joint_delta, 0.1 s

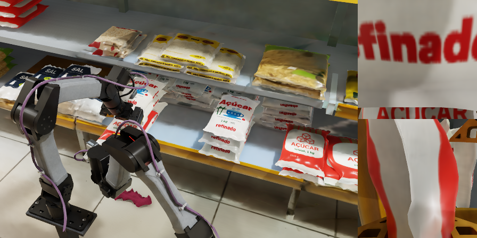R joints 71 137 62 72 62 -87, 300 176 70, 99 15 -3, 3 0 100, 33. L joints -8 89 64 -36 -5 -8, 375 189 118, 48 1 -88, 1 -100 -1, 92. Camera -507 -369 958, 72 28 -64, 36 -93 -1

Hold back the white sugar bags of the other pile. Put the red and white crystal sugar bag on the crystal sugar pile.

R564404403555529530467 L499488515477490493501
